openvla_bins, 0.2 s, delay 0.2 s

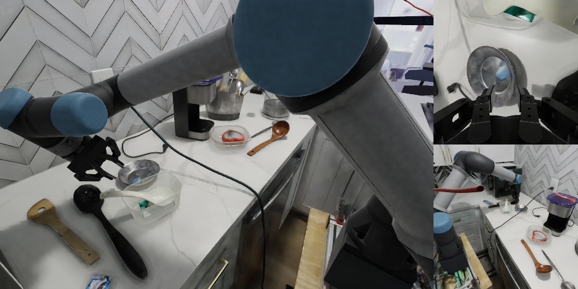R -302 74 616, 26 50 82, -51 80 -33, 30. Camera 472, 3 -86 -52

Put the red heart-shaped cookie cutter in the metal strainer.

134 124 131 124 128 129 90
